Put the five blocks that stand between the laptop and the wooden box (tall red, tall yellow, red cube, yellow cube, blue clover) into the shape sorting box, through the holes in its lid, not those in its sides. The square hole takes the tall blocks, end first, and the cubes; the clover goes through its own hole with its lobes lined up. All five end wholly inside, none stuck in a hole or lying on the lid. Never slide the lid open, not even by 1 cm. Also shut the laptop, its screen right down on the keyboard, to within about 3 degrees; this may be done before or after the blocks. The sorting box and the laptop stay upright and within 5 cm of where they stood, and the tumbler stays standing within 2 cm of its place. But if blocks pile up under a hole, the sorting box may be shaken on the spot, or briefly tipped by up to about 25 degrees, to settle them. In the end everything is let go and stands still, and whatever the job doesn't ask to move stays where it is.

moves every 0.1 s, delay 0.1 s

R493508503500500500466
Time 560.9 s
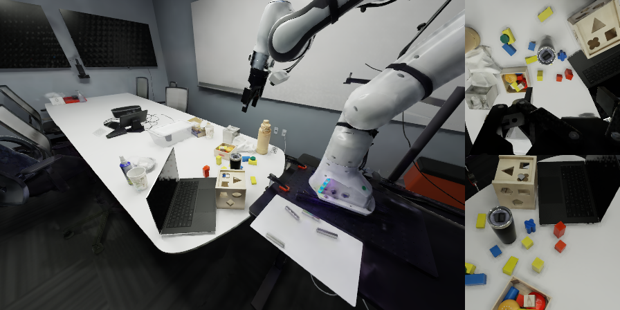C533 R520550421483597517445504417087e625450346

R485516507500500500466
R476526511499500499470
R468533515498501498480
R466533516498502497490
R462534519497502496500
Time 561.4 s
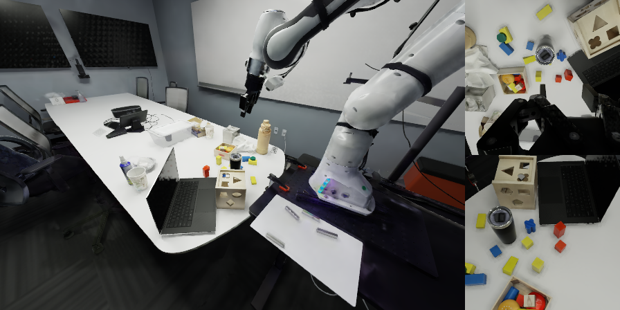C533 R517556423483597515445504416054e618447351

R460535522497503495500
R458536524497503495500
R465529521498503496500
R464531521498502497500
R464531522498503497500
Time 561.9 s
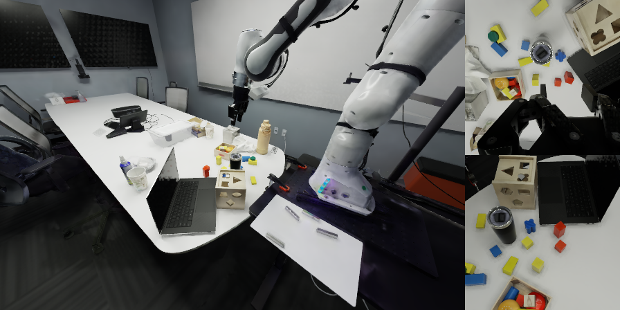C533 R506568427489599511444503417053e600445365

R461533523498503497500
R466528520499502497500
R465530520498502497500
R464532520498503497500
R461534521498503497500
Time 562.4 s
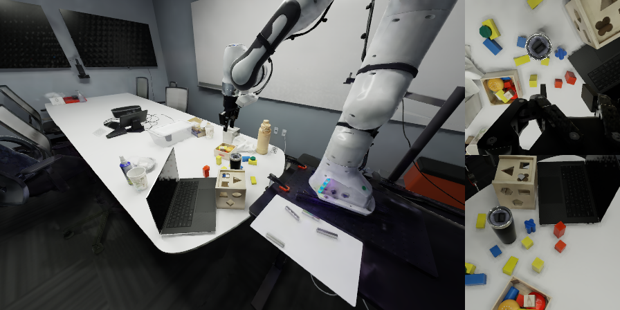C533 R497578431493599508443502418053e585448377

R467528519498503497500
R466530519498502497500
R465531519498502496500
R462533520497503496500
R468527516497503496500
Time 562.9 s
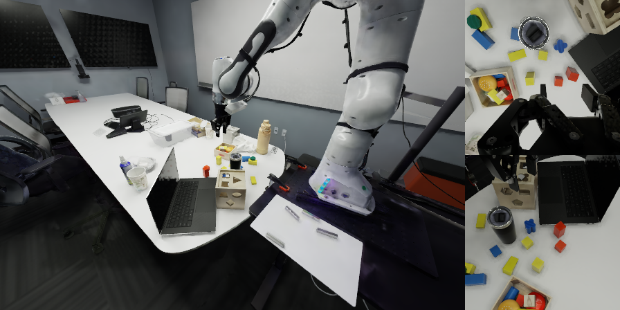C533 R485590437497600504441501419053e571456388

R468530516497503495500
R467531515497502495500
R464534516497502495500
R470528514498502496500
R471532514498503495500
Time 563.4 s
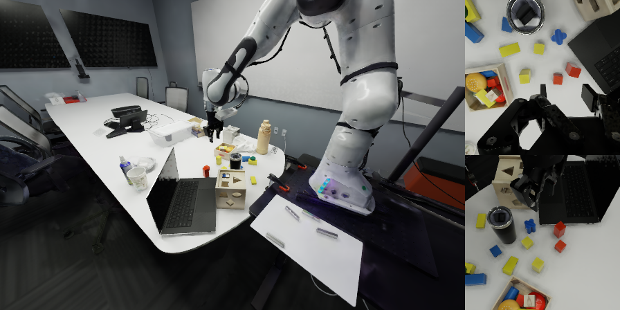C533 R477600441500600500440500420053e561464396

R472536514498503495500
R471539515497503494500
R476533514498502495500
R477536513498502495500
R479539512498503495500
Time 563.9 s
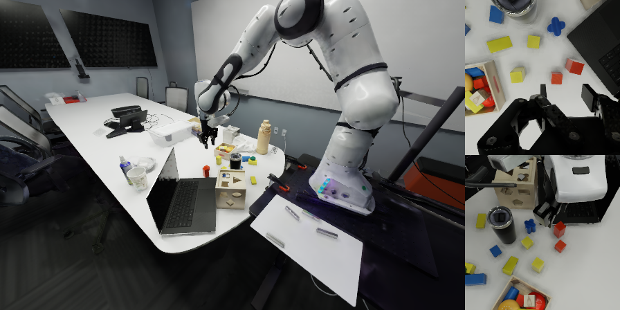C533 R469614444505600495439499421053e550478403

R479543512498503495500
R482536510499503496500
R484539509498503496500
R487541508498503495500
R487542507498503495500
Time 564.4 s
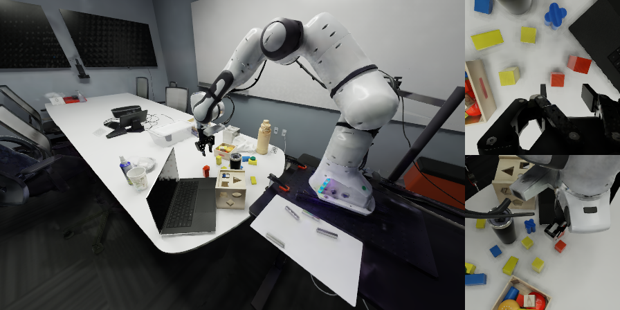C533 R465628445509599491438499422053e543491407

R488535506498503496500
R489532505499502497500
R490527505500502497500
R492523505500502498500
R493519504
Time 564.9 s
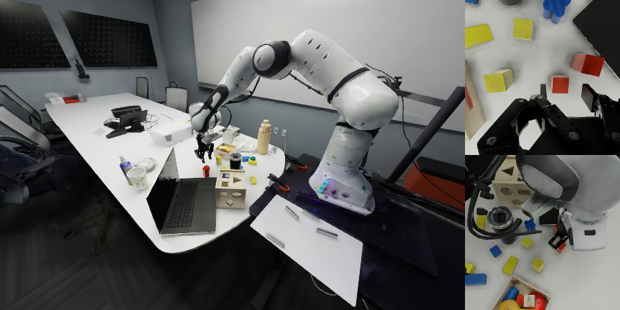C533 R463641446512599489437499422053e539503409

R494516504
R494510504
R494508505
R495507504
R495508504
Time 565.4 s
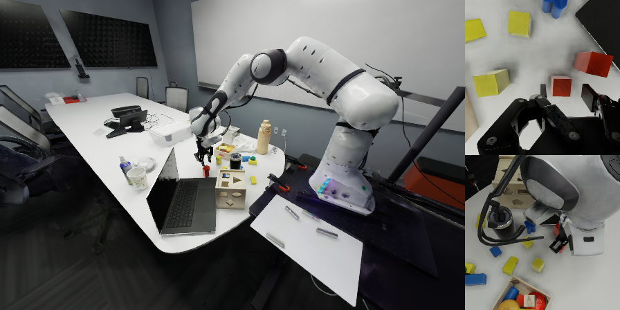C533 R462646446512599488437498423053e538508410

R496509504
R496509504
R496507504
R496504504
R495501504
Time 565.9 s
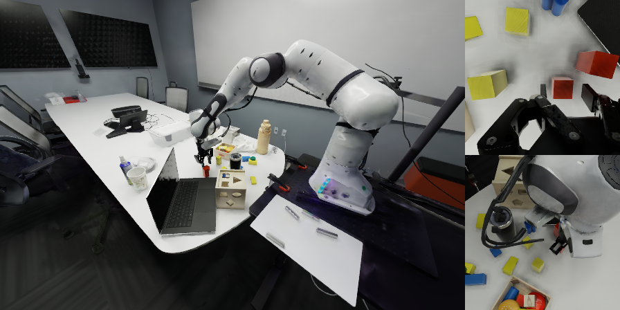C533 R462649446512598488437499423053e537510410

R496500504
R496499504
R497500504
R497500503
hold
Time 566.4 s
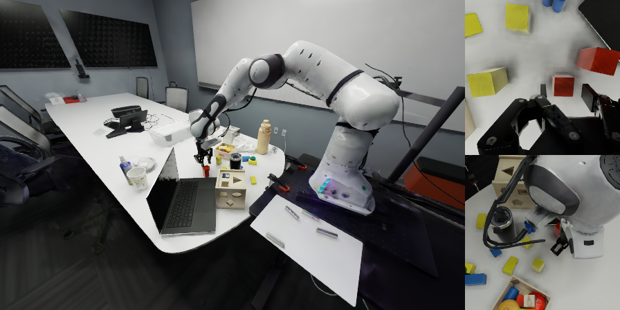C533 R461649447512599489436500423053e537511410

hold
hold
hold
hold
hold
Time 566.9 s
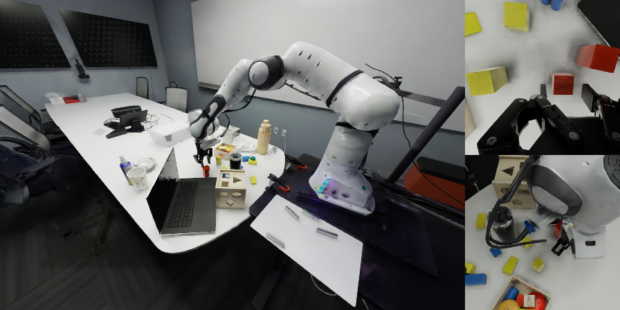C533 R461649447513599489436500423053e536512409

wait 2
R501503498500501499500
R502506497
R501508497
R501509498
R500509499
R499507500
R499506501
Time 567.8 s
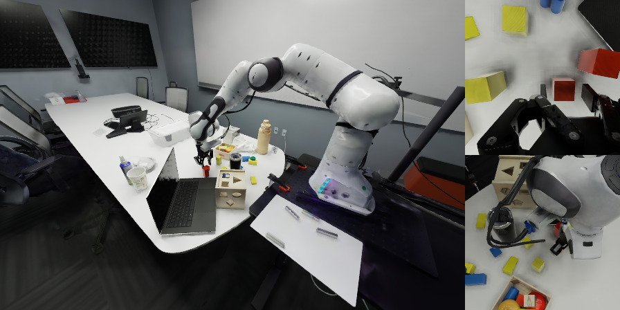C533 R462651446514598488435500424053e536513409

R498504501
R498503501
R498502501
R498502501
R497501501
R497501501
R498501501
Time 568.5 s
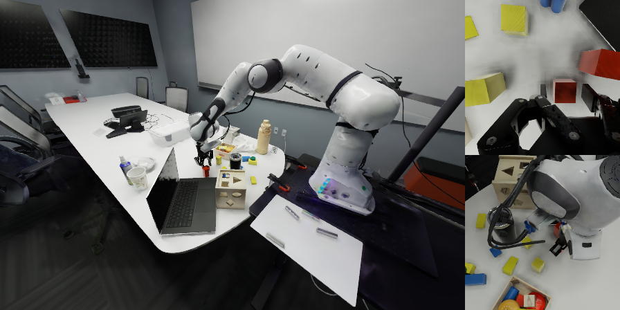C533 R462652446514598488435501424053e536514409

R498501501500500501460
R499501501500500501460
R499501501500500501460
R499501500500500501460
R500501500500500501469
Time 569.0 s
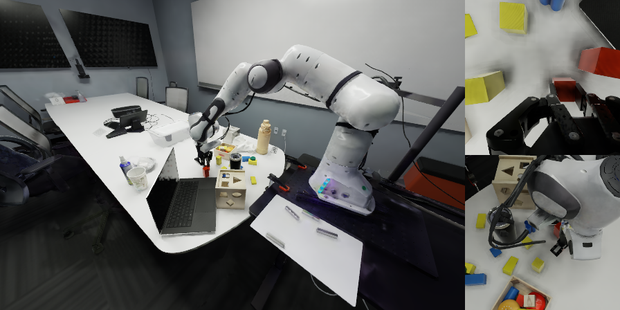C533 R462653446514598489435501424028e536515409

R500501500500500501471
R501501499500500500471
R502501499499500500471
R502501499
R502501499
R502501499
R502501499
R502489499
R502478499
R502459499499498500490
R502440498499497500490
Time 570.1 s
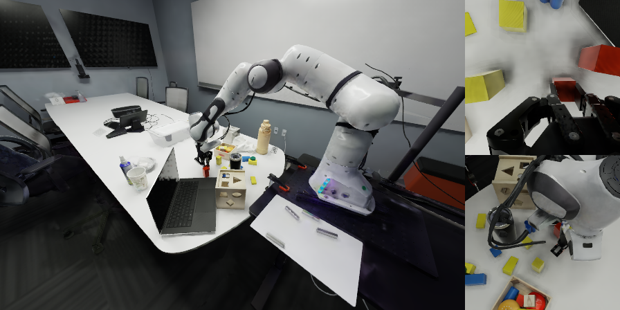C533 R461651447513599489435500424028e536512409

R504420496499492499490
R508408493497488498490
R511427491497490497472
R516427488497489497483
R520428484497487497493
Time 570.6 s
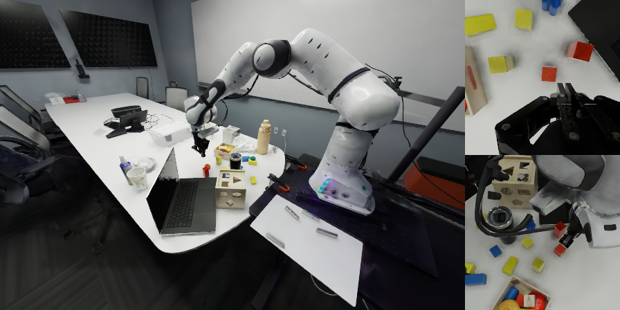C533 R458630448512599490440499420003e539500407

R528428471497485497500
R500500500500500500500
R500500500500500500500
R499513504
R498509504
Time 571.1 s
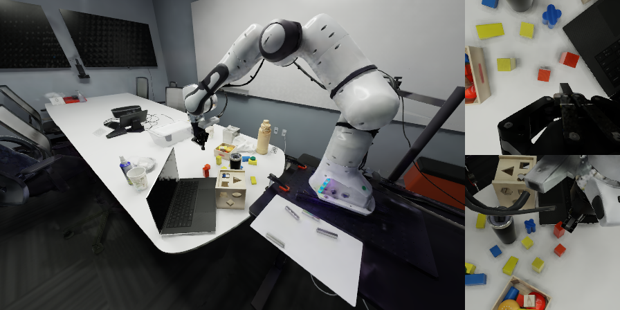C533 R460618445513599489446498416000e543490405

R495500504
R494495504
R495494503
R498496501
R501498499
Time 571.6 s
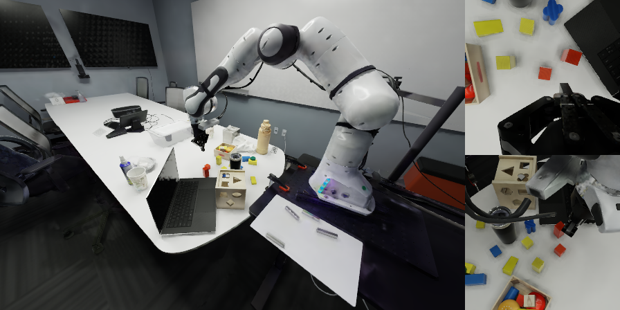C533 R458620446512599489445498416000e542492406

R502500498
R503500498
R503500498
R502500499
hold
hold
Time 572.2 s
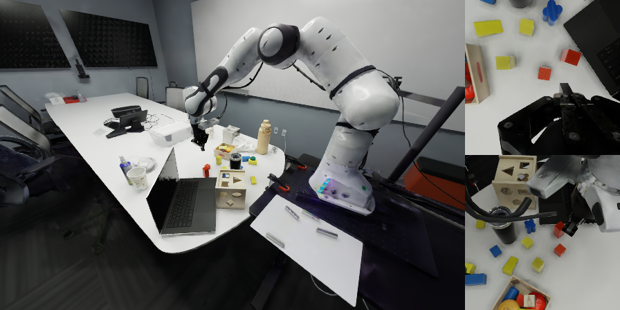C533 R458619446512599489445498416000e542492406

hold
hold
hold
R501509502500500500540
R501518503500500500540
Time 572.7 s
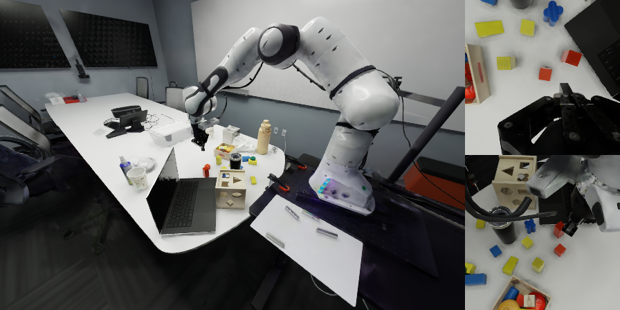C533 R459619446513599489446498416001e542493406

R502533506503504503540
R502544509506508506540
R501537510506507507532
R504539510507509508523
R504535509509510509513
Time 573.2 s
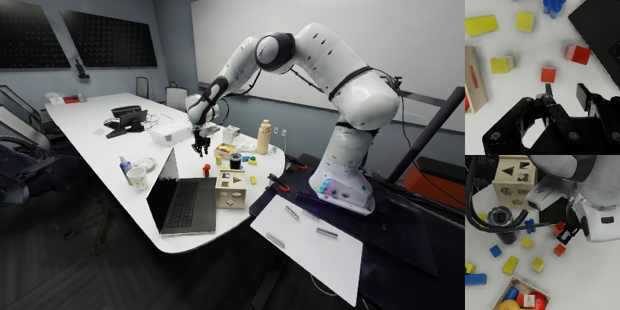C533 R459632447508599492440499420049e540498407

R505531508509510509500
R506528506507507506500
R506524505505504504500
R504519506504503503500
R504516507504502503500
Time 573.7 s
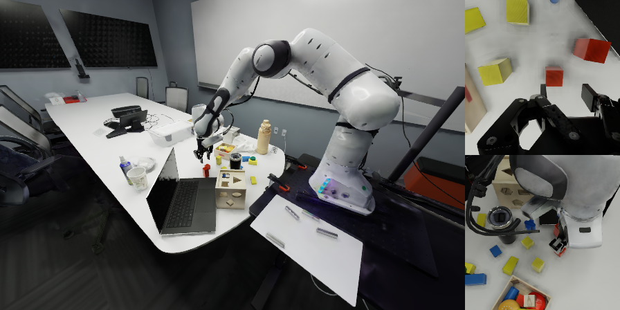C533 R460643449502600497433499426053e539502408

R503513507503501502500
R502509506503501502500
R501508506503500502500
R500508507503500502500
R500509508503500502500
